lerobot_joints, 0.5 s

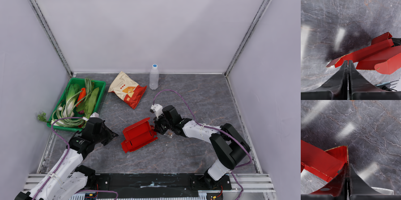R joints 38 94 47 2 -17 -1, 275 -29 53, 35 65 -68, 75 -62 -21, 1. L joints -20 46 32 -32 4 -59, 208 178 122, 61 -32 -72, 37 -69 63, 0. Camera -160 16 981, 56 -2 -83, 0 -100 2
{"right_j1.pos": 37.8, "right_j2.pos": 93.5, "right_j3.pos": 46.6, "right_j4.pos": 1.6, "right_j5.pos": -16.8, "right_j6.pos": -0.5, "right_grip.pos": 1, "left_j1.pos": -19.9, "left_j2.pos": 46.0, "left_j3.pos": 31.6, "left_j4.pos": -31.5, "left_j5.pos": 3.9, "left_j6.pos": -58.8, "left_grip.pos": 0}

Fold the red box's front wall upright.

{"right_j1.pos": 34.9, "right_j2.pos": 112.3, "right_j3.pos": 77.4, "right_j4.pos": -36.1, "right_j5.pos": -21.7, "right_j6.pos": 1.7, "right_grip.pos": 0, "left_j1.pos": -19.9, "left_j2.pos": 46.0, "left_j3.pos": 31.6, "left_j4.pos": -31.5, "left_j5.pos": 3.9, "left_j6.pos": -58.8, "left_grip.pos": 0}
